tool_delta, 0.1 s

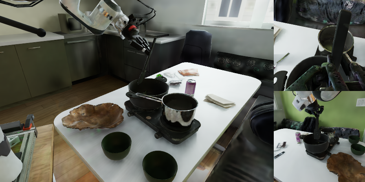R 60 207 848, 66 62 -43, -52 -4 -85, 21. Camera 567, 0 45 89, 100 0 0

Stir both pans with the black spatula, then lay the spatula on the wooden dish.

R537505523512528499479
